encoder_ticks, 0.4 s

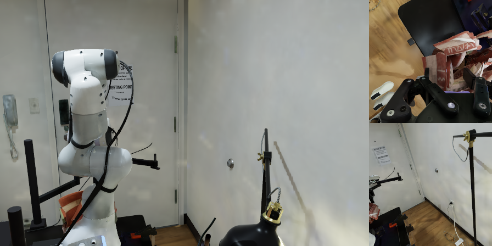R joints 67 -8 18 -163 3 140 -68, 36 283 116, -3 -28 -96, -52 -81 25, 67. Camera -24 -1216 850, 26 93 -26, 96 -27 0
2805,1962,2248,191,2082,3643,1269,67

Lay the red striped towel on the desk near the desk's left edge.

2807,1945,2247,191,2089,3626,1265,73
